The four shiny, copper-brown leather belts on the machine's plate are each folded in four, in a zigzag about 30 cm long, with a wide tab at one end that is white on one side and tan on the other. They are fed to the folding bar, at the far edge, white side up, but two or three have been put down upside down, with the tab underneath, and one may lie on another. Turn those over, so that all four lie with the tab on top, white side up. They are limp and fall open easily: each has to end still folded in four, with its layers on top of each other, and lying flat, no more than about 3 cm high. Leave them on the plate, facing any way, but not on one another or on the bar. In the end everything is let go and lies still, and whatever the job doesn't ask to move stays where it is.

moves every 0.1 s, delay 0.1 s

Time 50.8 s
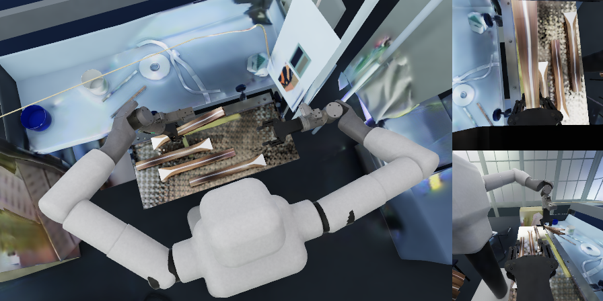C576 R532752330405500468468500595050e636710298 L461785342536593512532500405032e409690268

R504498502 L495526500495501518490e522505527
R503499502 L500527500494500517490
R502499502 L500525500495501516490
R501499501 L499519500497501511490
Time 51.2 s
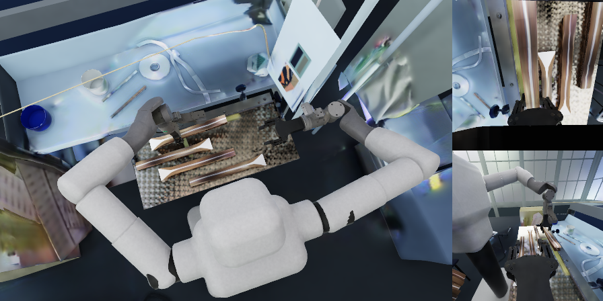C576 R534752330405500468468500595050e636710297 L460795342511599504532500405032e418690279

L499515500498500506490
L498514501499500504490
L498513501499500503490e501513505
L498510501e499513503
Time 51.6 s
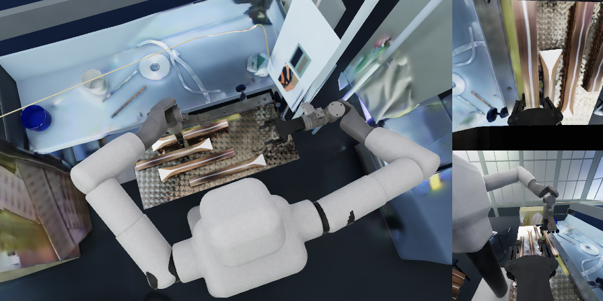C576 R534752331405501469469500595050e636710297 L460801342502600501531500405032e423692284

R501499500 L501509500499499501490
L499508500
L499506501
L498506501
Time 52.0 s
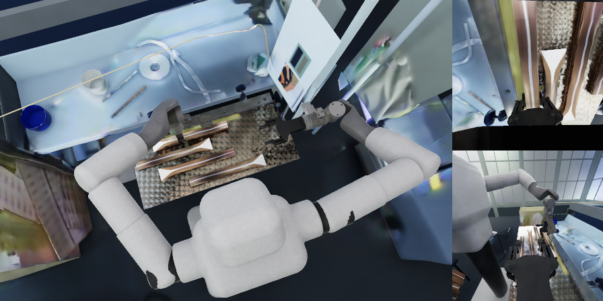C576 R534752331405500469469500595050e636710297 L460804341501600500532499405032e423696285

L499507501
L499505500
L499502501
L499501501
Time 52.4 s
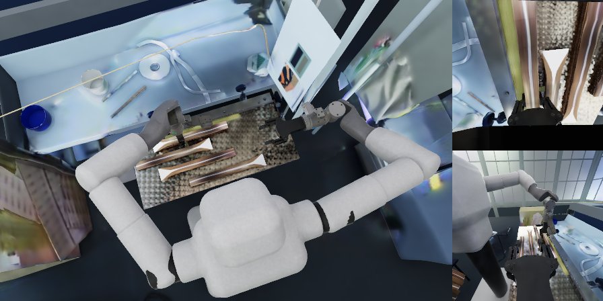C576 R534752331405500469469500595050e636710297 L460806341501600500532499405032e423697285

L499501501
L499501501
L498501501
L498501500
hold
L500500500
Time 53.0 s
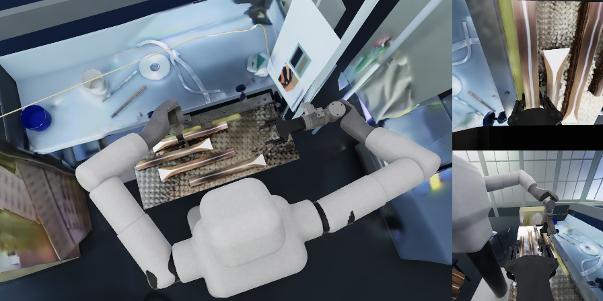C576 R534752331405500469469500595050e636710297 L459806342501600500532500405032e423697286

L500499500
L500499500500500501514
L500499500500500501510
L500499500500501500509
hold
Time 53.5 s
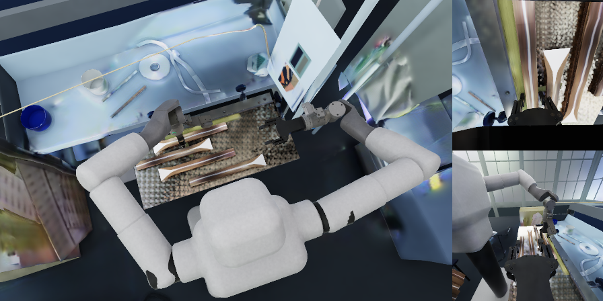C576 R534752331405500469469500595050e636710297 L459806342500600500531500405041e424697286

hold
hold
L500493499
L500486500
L500476501
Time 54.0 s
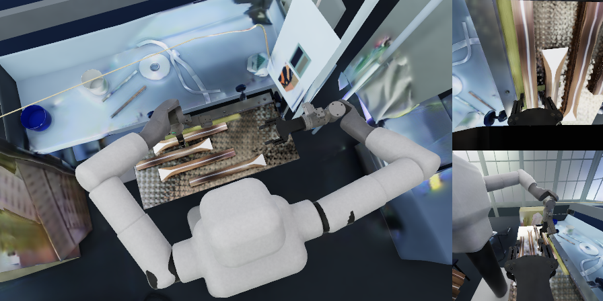C576 R534752331405500469469500595050e636710297 L459804341500600500531500405041e423695285

L501470501
L493466499
L484465496
L475461494
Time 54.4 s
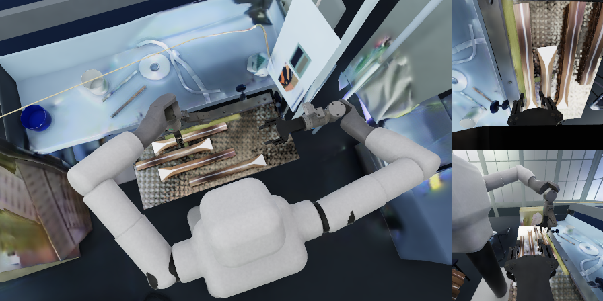C576 R534752331405500469469500595050e636710297 L457792341500600499531499405041e422688281

L473458493
L474460494e485482475
L477464495e487486477
L490479497
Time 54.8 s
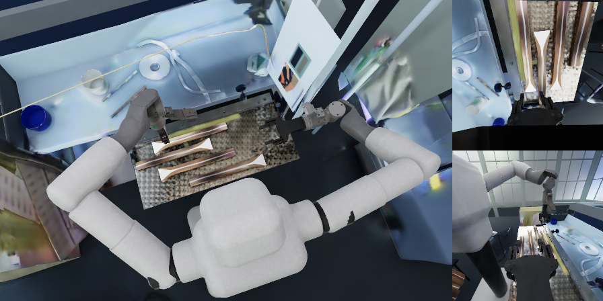C576 R534752331405500469469500595050e636710297 L447777337500600499531499405041e417680273

L497492501
hold
hold
hold
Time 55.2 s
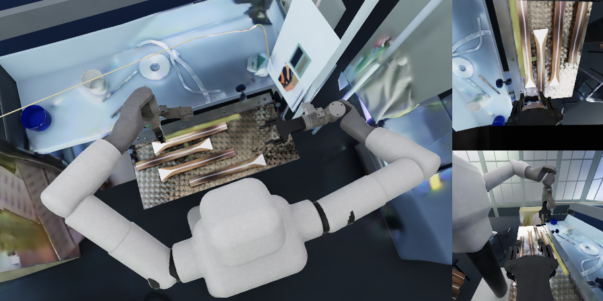C576 R534752331405500469469500595050e636710297 L445773337500600500531500405041e415678270

hold
hold
hold
hold
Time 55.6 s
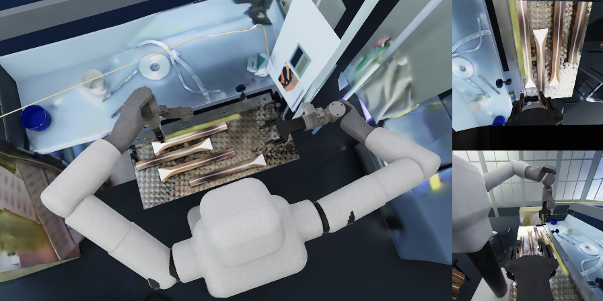C576 R534752331405500469469500595050e636710297 L445773337500600500531500405041e415678270

hold
hold
hold
hold
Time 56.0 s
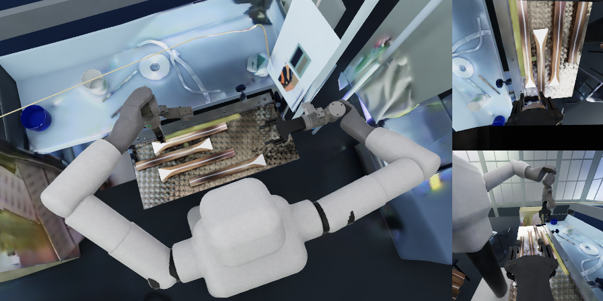C576 R534752331405500469469500595050e636710297 L445773337500600500531500405041e415678270

hold
hold
